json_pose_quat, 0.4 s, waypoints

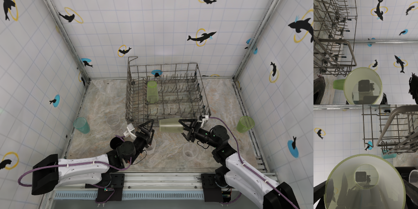R 214 -89 238, 49 87 -3, -3 -2 -100, 75. L 204 52 243, 84 -54 -2, 1 -2 100, 95. Camera -171 15 971, 57 2 -82, 0 -100 -2
{"right": {"position": [0.214, -0.089, 0.238], "rotation": [0.674, -0.693, 0.189, -0.171], "gripper": 0.075}, "left": {"position": [0.204, 0.052, 0.243], "rotation": [0.614, 0.629, 0.340, 0.336], "gripper": 0.095}}

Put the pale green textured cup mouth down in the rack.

{"right": {"position": [0.214, -0.089, 0.243], "rotation": [0.680, -0.687, 0.182, -0.179], "gripper": 0.070}, "left": {"position": [0.204, 0.050, 0.242], "rotation": [0.613, 0.631, 0.338, 0.335], "gripper": 0.096}}
